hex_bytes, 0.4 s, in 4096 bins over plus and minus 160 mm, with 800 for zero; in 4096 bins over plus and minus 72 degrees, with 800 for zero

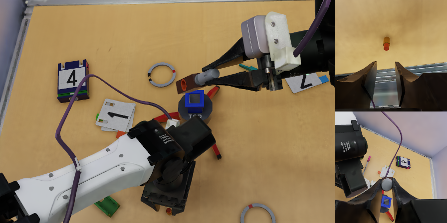R 14 483 288, -98 17 -7, -13 -40 91, 18. L -82 787 167, -1 100 0, 97 1 -25, 32. Camera 854, -9 90 43, 99 10 0

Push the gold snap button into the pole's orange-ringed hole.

800800800800800800F517E27FD8A98097FA804A07
